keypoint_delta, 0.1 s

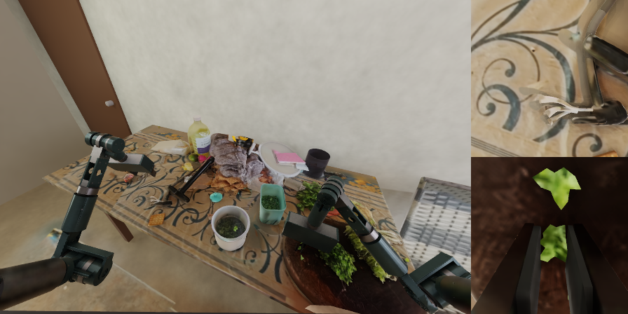R 251 618 290, 0 100 1, 91 1 -41, 11. L -407 494 554, 3 88 47, 100 0 -7, 80. Base. Camera 673, 1 58 81, 100 -2 0

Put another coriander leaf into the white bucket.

R500500500504500498496500502 L500500500500500500500500500 B500500500
